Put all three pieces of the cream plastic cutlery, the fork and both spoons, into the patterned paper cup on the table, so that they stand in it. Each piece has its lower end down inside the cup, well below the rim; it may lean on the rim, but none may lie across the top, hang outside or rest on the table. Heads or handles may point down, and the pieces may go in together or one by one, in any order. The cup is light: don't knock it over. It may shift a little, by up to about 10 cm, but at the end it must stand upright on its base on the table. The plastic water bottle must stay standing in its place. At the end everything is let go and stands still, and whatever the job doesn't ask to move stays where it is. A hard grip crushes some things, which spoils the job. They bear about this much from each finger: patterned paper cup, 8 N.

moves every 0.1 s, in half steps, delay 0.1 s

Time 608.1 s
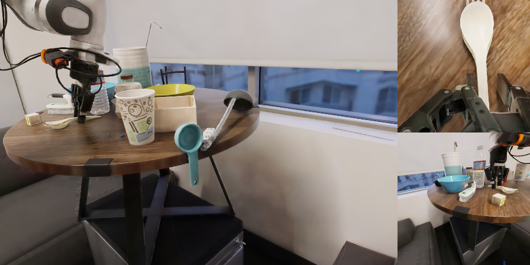C521 R408560434475596491438491578033e375450340

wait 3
R500500500500500500475
R500500500500500500475
R500500500500500500478
R500500500500500500488
R501500498
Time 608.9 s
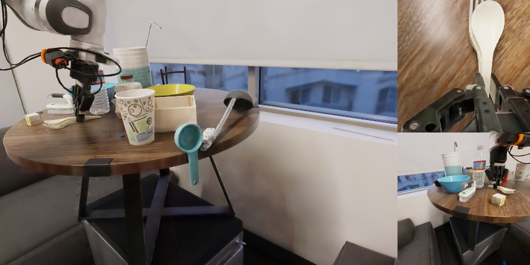C521 R408560434475596491438491578011e375450340

R499500497
R499500497
R499500497
R499500497
R499500497
R499500497
R500486494
R502470488
R512440477506498494500
R523412466513498488500
R536394451521496478500
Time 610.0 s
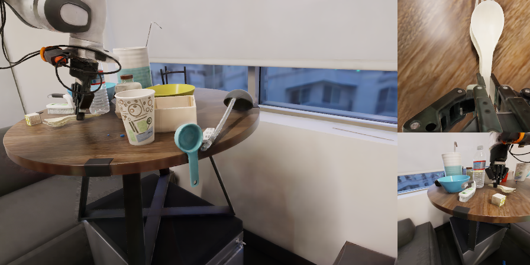C521 R409556434477597494437490577010e372450336

R545388439528494469500
R554392430532492463500
R564398427534492457500
R571406425535492455500
R577410425535492455500
